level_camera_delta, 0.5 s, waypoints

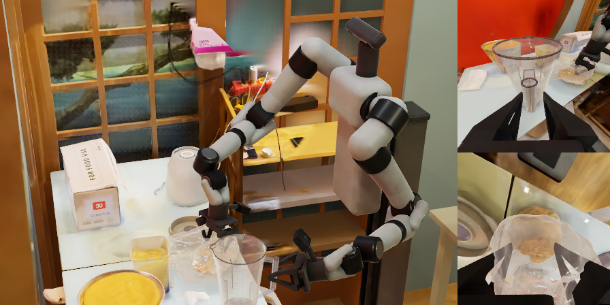R -38 1142 1743, -8 100 -6, 63 1 -77, 74. L 113 1051 1469, -94 26 23, 24 0 97, 37. Camera 1203, 0 44 90, 100 0 0

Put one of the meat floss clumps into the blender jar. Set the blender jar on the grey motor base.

R501501500499500500426 L500501500499499500463
